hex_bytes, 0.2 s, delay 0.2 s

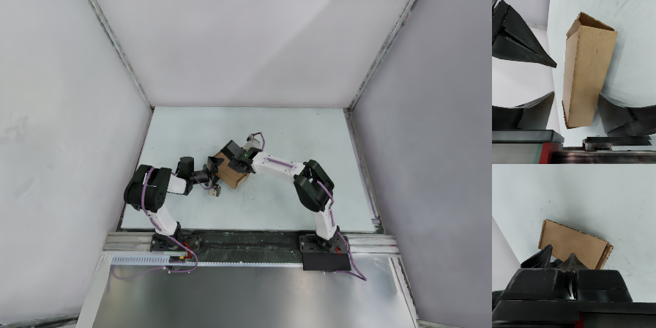R -61 886 507, -12 79 60, 83 41 -38, 0. L -129 929 512, 87 36 35, -19 88 -43, 88. Camera 985, -1 87 50, 100 1 0

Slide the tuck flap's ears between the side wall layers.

7FC801805800800800FFF8108977FD6E97BE835154
